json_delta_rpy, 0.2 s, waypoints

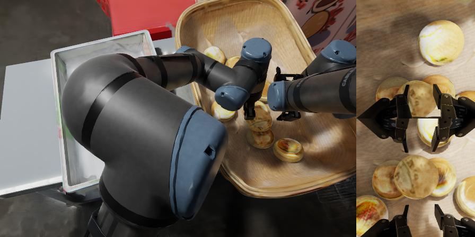R 491 -376 96, -3 17 -99, 100 -6 -4, 48. L 497 -260 96, -5 -15 -99, 100 -6 -4, 45. Camera 72 -11 894, 45 0 -89, -2 -100 -1

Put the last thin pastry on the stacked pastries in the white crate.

{"right": {"position": {"x": -4.9, "y": 0.6, "z": -1.2}, "grip": 0.55}, "left": {"position": {"x": -2.9, "y": 3.0, "z": 0.0}, "rotation": {"roll": 0.0, "pitch": -0.2, "yaw": 0.1}}}
